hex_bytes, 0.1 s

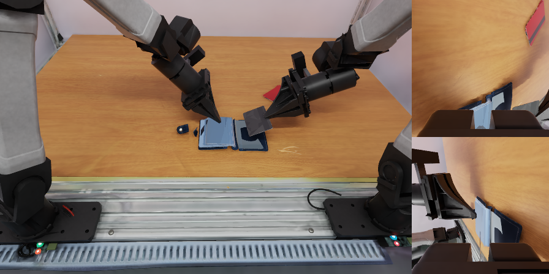R 153 361 426, -91 42 -4, 42 91 -3, 0. L 36 392 448, 66 75 1, 75 -66 1, 0. Camera 425, 2 71 70, 100 -2 0

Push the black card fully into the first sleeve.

800800800800800800FFF800800800800800800FF0
